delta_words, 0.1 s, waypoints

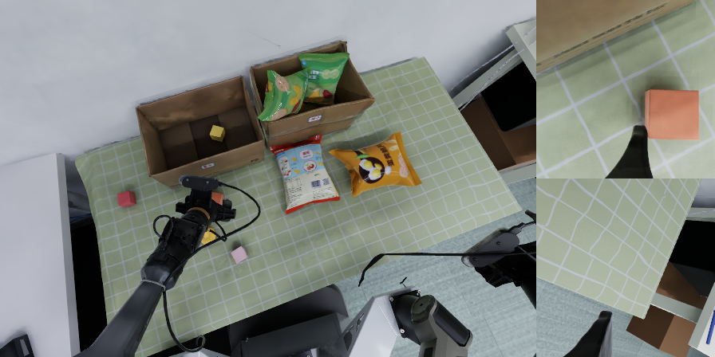R 468 508 24, 36 71 60, 43 -70 58, 100. L -147 682 119, 5 90 44, 99 1 -12, 65. Camera 763, 0 97 26, 100 0 0

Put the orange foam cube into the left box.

R up 1 ccw 1 open 1 L left 5 down 50 away 17 ccw 2 close 5
